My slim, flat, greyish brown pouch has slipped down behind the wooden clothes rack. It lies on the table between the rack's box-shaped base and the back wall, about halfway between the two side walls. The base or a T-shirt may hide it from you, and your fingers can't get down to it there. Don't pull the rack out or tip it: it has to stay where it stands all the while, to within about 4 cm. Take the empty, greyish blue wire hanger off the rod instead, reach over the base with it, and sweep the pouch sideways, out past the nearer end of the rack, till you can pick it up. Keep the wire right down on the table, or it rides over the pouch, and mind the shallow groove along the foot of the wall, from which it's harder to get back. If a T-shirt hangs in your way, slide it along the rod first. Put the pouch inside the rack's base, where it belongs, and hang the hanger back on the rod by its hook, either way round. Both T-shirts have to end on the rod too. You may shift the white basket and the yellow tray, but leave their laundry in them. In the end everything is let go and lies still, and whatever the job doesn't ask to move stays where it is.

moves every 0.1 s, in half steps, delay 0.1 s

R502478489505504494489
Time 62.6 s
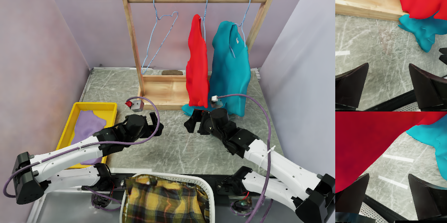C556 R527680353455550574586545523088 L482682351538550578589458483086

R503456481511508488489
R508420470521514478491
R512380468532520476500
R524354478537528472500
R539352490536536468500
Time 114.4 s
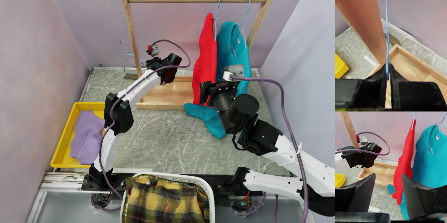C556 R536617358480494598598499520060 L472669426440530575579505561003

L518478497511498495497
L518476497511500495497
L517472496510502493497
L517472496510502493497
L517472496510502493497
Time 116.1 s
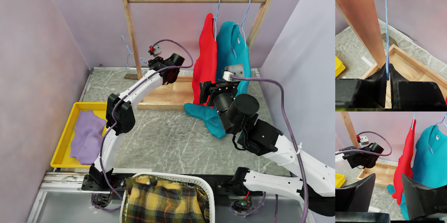C556 R536617358480494598598499520060 L475668426441528576579502561003

L499496498
hold
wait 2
L521480488508508504497
L539462475516516509497
L550452456515528514497
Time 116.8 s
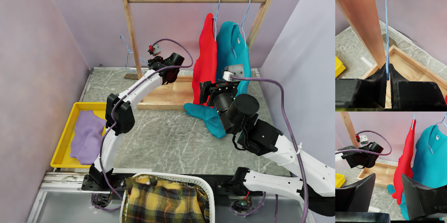C556 R536617358480494598598499520060 L475666424441526577580502560003

L562444442513538515497
L552456459508534511497
L538468474504530509497
L529486485497530507497
L525506483490534510497
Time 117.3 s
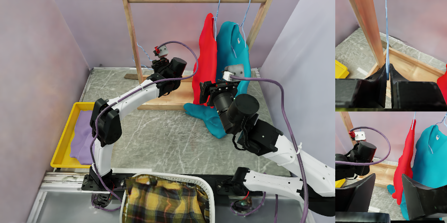C556 R536617358480494598598499520060 L482654414454516588589502546003

L528508478486538512497
L528502478486540507497
L530498477487542506497
L532502476486542505497
L532506476486544505497
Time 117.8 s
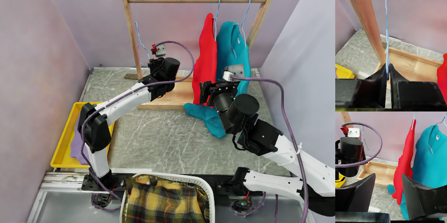C556 R536617358480494598598499520060 L481649408468519593595507532003

L529508475485544503497
L526512475483544504497
L521512474482544503497
L518516473482544503497
L514520471481544504497
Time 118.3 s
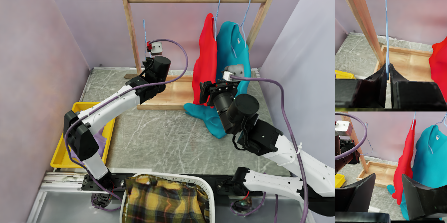C556 R536617358480494598598499520060 L481642402487523597599505513003

L504522475480542502497
L498522477480542502497
L497524478480542502497
L490520465478548500497
L485514454476554500497
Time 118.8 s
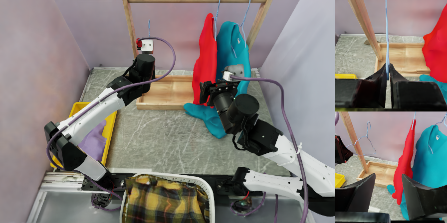C556 R536617358480494598598499520060 L476637396504528596600502495003

L491518460478548500497
L490518451477548502497
L496526445476548504497
L492532442473546507497
L486526434476544507497
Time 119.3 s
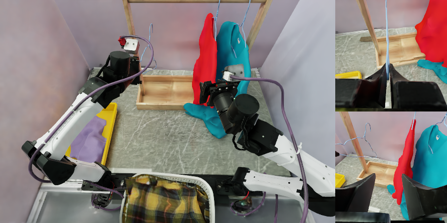C556 R536617358480494598598499520060 L467633385523536591597499476003

L484520428477544506497
L485514425477544506497
L494512443481538504497
L494506443482534503497
L493506441482532503497
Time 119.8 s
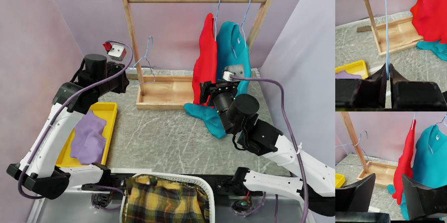C556 R536617358480494598598499520060 L459632372533545583593498463003

L483504434482530503497
L488502445487528502497
L489498442488524501497
L489498442486520500497
L484496438486518500497
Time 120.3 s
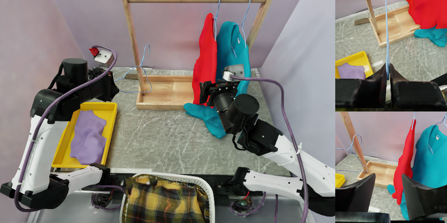C556 R536617358480494598598499520060 L451629359537550578591498458003

L492498457487516499497
L485494457490512500497
L480492460492506499497
L479490466492504499497
L466486482497498495497
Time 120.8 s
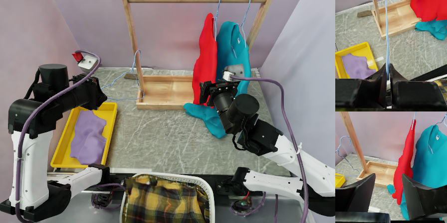C556 R536617358480494598598499520060 L442625348533551579593498463003

L456482499501496494497
L464488515501498494497
L469492543502502496497
L474496564504508495497
L463496584505504494497
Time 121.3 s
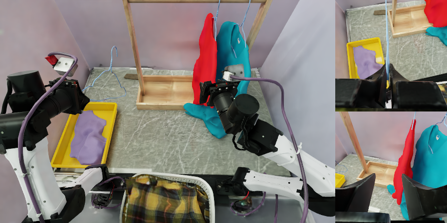C556 R536617358480494598598499520060 L430621344520548585597499477003

L457498603507502495497
L465500617509508496497
L468504625510510498497
L473506612509510496497
L472510614508510497497
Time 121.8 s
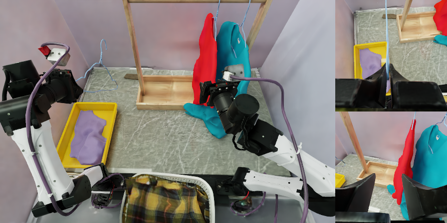C556 R536617358480494598598499520060 L421622357514547587599499485003

L473512616508510497497
L472518624508510497497
L478518605508510497497
L483522609506512498497
L488524613507512500497
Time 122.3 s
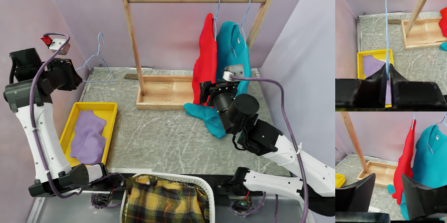C556 R536617358480494598598499520060 L416624371513547588599499485003

L490530626507514500497
L494528607504512499497
L504534607504514499497
L512534608504516502497
L519538621505518504497
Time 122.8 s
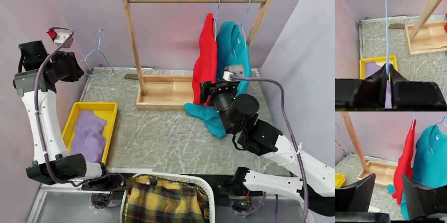C556 R536617358480494598598499520060 L414627385513545588599502484003

L515538606504518502497
L514538607504516502497
L514532607508518504497
L522532619509520506497
L519528604508520504497
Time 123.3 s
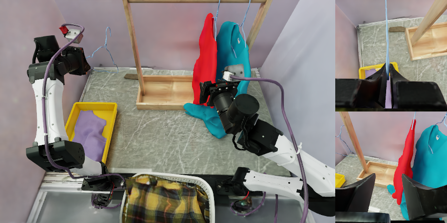C556 R536617358480494598598499520060 L416634399516548586598503480003

L519528604509518506497
L519526601512518506497
L524524605512518506497
L526536601511518505497
L523540589508516504497
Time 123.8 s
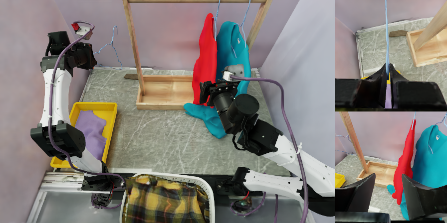C556 R536617358480494598598499520060 L418639413518548586597507476003

L521536576509514503497
L521532566509514503497
L519528555508514501497
L519534548504514499497
L520542542502514499497
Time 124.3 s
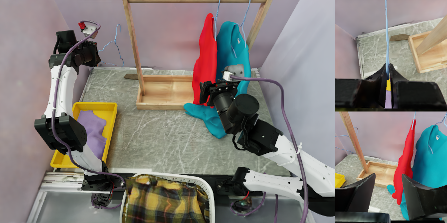C556 R536617358480494598598499520060 L419641419518546587596510475003

L520550540499514498497
L522554538497514500497
L523558537496514498497
L523560537496514498497
L522556536496514498497
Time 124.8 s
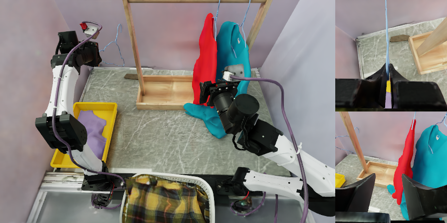C556 R536617358480494598598499520060 L419643420518547587596510474003

L520550532498512497497
L518542533499512498497
L519540531499512498497
L519536531499512498497
L519536531499514498497
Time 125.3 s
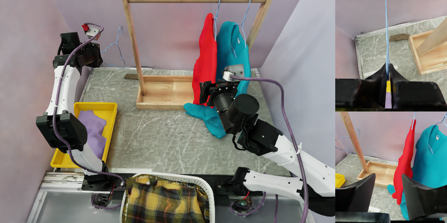C556 R536617358480494598598499520060 L420645421518547586596510474003

L517534527498512497497
L514524517500510497497
L511508505502508496497
L507492500503506498497
L504484499
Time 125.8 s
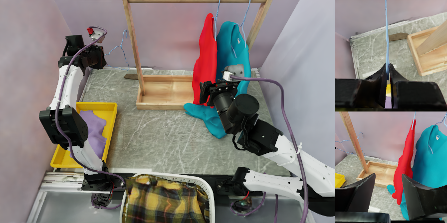C556 R536617358480494598598499520060 L422652425524549584595508469003

L500486497
L498486497
L496486498
L496488498
L496488498
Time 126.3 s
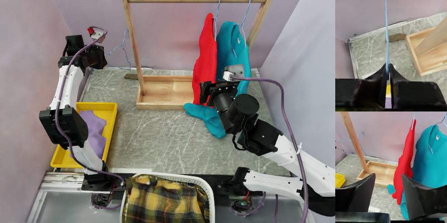C556 R536617358480494598598499520060 L422651425525548584594508468003

L496492498
L498496497
L498498497
L499500496
L499500496
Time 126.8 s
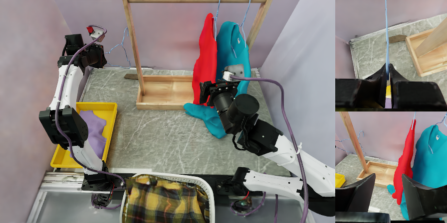C556 R536617358480494598598499520060 L422650425525547585594508468003

hold
hold
hold
hold
hold
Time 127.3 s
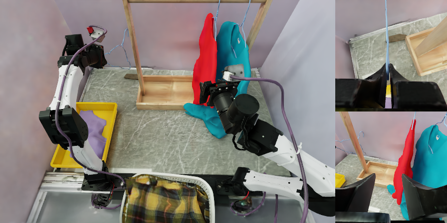C556 R536617358480494598598499520060 L422650425525548584594508468003

hold
L500510497493502505497
L501524494487506509497
L500528500484508511497
L500538507482510513497
L503550515481508508497
L504558517482508505497
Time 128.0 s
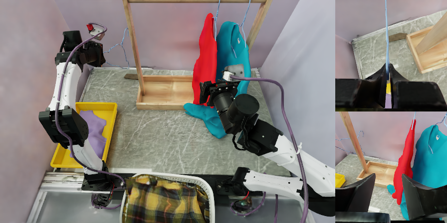C556 R536617358480494598598499520060 L422647424525551583593512465003

L505554511483506504497
L505540507488504504497
L505532497490506502497
L505528487490506502497
L502526474490506502497
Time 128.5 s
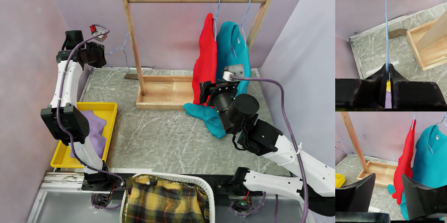C556 R536617358480494598598499520060 L422651424525555580592512463003

L503524462488508501497
L501522448488510501497
L503524442490510500497
L500528441489512498497
L494532443489510498497
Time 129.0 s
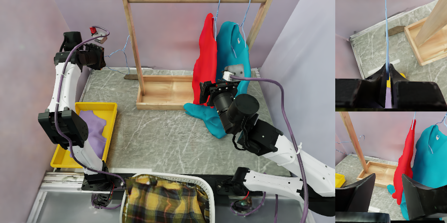C556 R536617358480494598598499520060 L423649417527556579590514459003

L492532447488510496497
L495534450488508496497
L497534458488508496497
L499534464489508498497
L498532470491508497497
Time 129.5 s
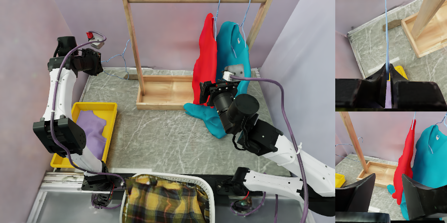C556 R536617358480494598598499520060 L421649409529557577589514456003

L498532472491506497497
L497530475491506497497
L497528475491504497497
L497530475492504496497
L498532480491504494497
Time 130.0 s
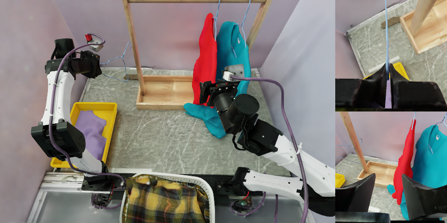C556 R536617358480494598598499520060 L421649405529558576588515455003

L499530484491504494497
L499526491492504496497
L501528494492504496497
L501528494492504496497
L501528494492502496497
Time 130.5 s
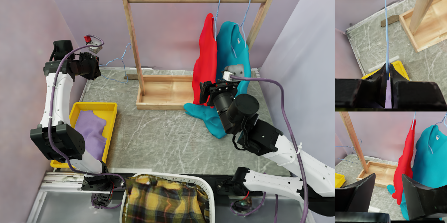C556 R536617358480494598598499520060 L420649404529558576588514455003

L501528494492502496497
L501526494492502496497
L500518497495502496497
L502516499495502496497
L503516498
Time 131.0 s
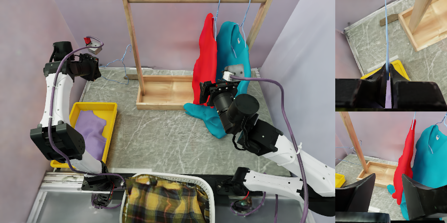C556 R536617358480494598598499520060 L420651403531558575588513454003

L503514498
L503512498
L500512497
L500510497
L500510497
L500510497
L500510497
L500510497
L500510497
L500510497
L500510497
L500508497
L500508497
L502508499
L502508499
L502508499
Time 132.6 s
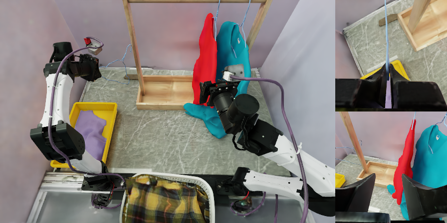C556 R536617358480494598598499520060 L420652403532559574588511453003

hold
hold
L500494503
L500492503
L497484500508496497497
L495476496513492494497
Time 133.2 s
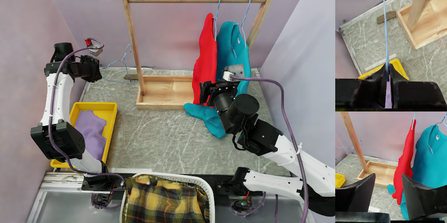C556 R536617358480494598598499520060 L420653403532560573588510453003

L494472509518484487497
L494460523526478482497
L498462557534474479497
L499462586541470479497
L498452582540476487497
